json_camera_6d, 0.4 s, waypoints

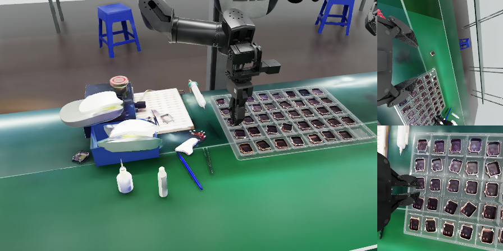R 163 -13 1065, 0 80 60, 31 57 -76, 11. L 723 -316 1097, -11 95 -28, -99 -7 13, 92. Camera 650, 0 -80 -60
{"right": {"position": [0.163, -0.013, 1.065], "rotation": [0.950, -0.185, 0.252, 0.313, 0.568, -0.762], "gripper": 0.011}, "left": {"position": [0.723, -0.316, 1.097], "rotation": [-0.105, -0.295, -0.950, -0.989, -0.070, 0.131], "gripper": 0.092}}

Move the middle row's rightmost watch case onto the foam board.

{"right": {"position": [0.163, -0.008, 1.070], "rotation": [0.950, -0.186, 0.251, 0.312, 0.569, -0.761], "gripper": 0.000}, "left": {"position": [0.723, -0.316, 1.097], "rotation": [-0.105, -0.295, -0.950, -0.989, -0.070, 0.131], "gripper": 0.092}}
